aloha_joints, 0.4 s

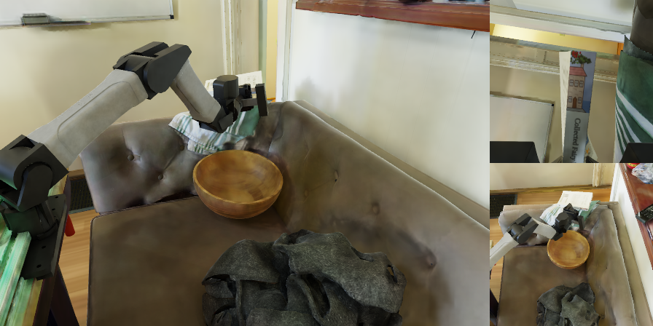R joints 36 159 106 55 -25 83, 478 483 68, 49 87 4, 15 -4 -99, 23. Camera 183 -496 371, 30 82 -48, 94 -35 -1
[0.626, 2.776, 1.848, 0.967, -0.437, 1.441, 0.31]

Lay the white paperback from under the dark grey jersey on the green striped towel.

[0.634, 2.827, 1.857, 0.969, -0.514, 1.437, 0.00]
